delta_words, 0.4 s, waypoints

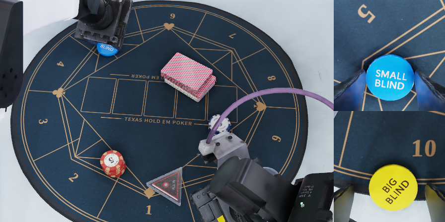R 102 712 266, -32 82 48, 85 2 53, 73. L -129 711 666, 16 82 54, 96 1 -29, 49. Camera 731, 0 83 56, 100 0 0

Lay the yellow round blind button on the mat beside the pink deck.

R right 2 down 4 away 1 tipright 1 close 1 L right 0 tipaway 0 close 41
